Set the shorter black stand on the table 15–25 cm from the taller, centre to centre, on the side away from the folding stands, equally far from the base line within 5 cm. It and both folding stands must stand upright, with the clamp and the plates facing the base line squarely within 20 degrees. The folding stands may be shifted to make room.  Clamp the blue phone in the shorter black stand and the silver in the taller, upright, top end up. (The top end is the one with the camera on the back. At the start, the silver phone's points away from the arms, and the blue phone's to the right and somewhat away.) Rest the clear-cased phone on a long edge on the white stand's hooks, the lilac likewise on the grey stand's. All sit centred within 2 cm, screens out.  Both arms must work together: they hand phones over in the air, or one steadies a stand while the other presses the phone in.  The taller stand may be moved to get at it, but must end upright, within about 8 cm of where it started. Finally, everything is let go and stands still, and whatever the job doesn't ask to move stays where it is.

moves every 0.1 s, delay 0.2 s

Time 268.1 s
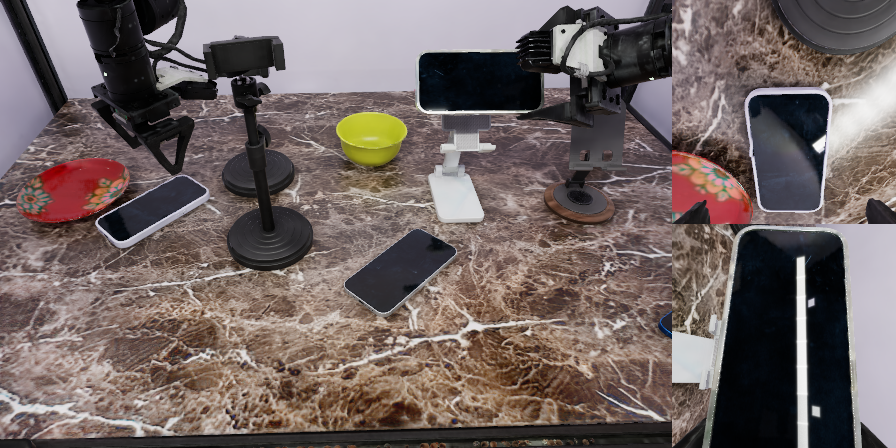C542 R554564383433550555498425566076 L436589383500600501573501432094

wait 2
R500507506 L503510504499499501500
R499514513 L506521507498499503500
R499521518 L509536511496499504500
R499522521502500499490 L511548511493499506500
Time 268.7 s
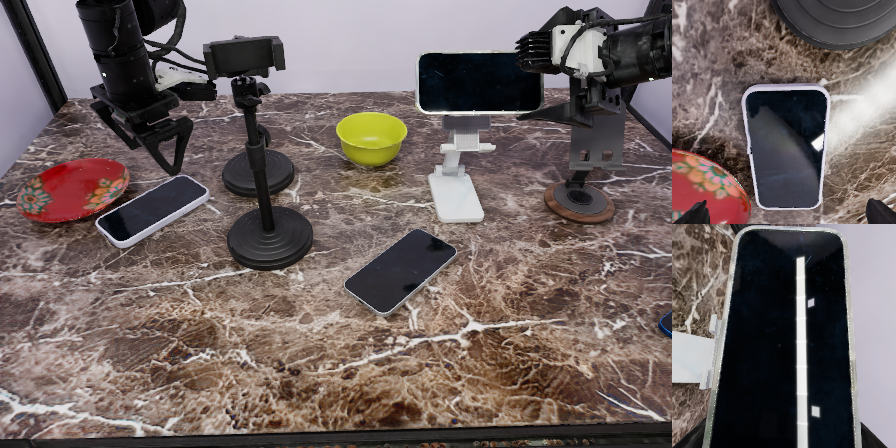C542 R554566384434551555498426567076 L436590383500600500573500432094

R498515519504500500490 L509546510495498506500
R498509517505499500490 L509538508498498505500
R497505513506499501490 L507525505501499503500
R498504511506499501490 L505517505503499502500
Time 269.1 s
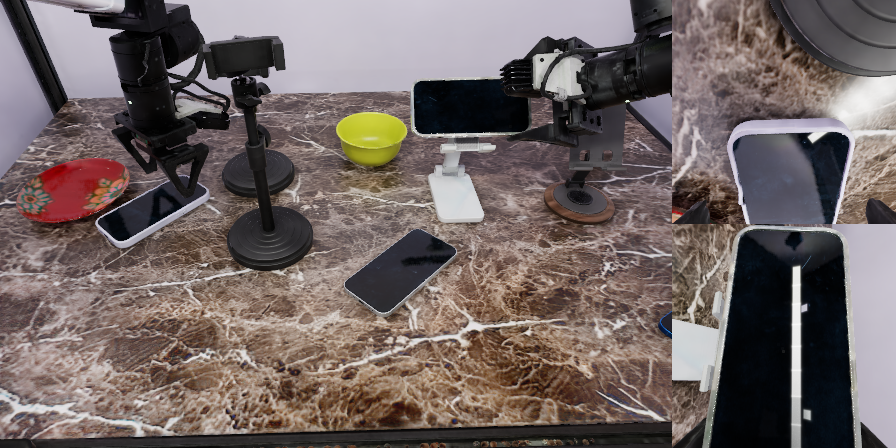C542 R554575388435555553497429570076 L438603386497600491574497433094

R498503505506499501490 L503513504503499502500
R498505500504499501490 L501513501502499503500
R499507495503499501490 L500512497500499503500
R499511491 L500512495499499504500
